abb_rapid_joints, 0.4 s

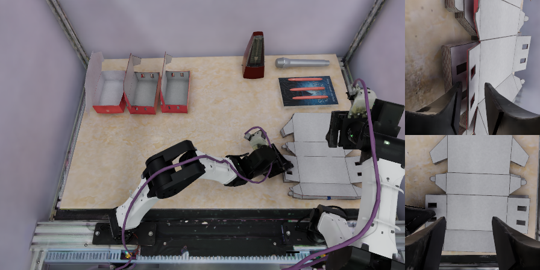R joints -20 52 60 -53 -14 -14, 238 -356 230, 71 0 -71, 0 -100 0, 57. L joints -67 129 75 24 -10 -76, 224 -240 39, 48 -72 -50, 0 -57 82, 27. Camera -165 19 969, 49 3 -87, 0 -100 -4
T_ROB_R: MoveAbsJ [-19.8,51.7,59.6,-53.3,-13.9,-14.1], vmax, fine, tool0;
T_ROB_R: g_MoveTo 56.7;
T_ROB_L: MoveAbsJ [-67.1,128.8,74.8,24.1,-9.9,-76.3], vmax, fine, tool0;
T_ROB_L: g_MoveTo 26.9;

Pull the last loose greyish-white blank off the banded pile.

T_ROB_R: g_MoveTo 57.0;
T_ROB_L: MoveAbsJ [-66.9,128.8,75.1,24.2,-9.5,-76.3], vmax, fine, tool0;
T_ROB_L: g_MoveTo 23.3;
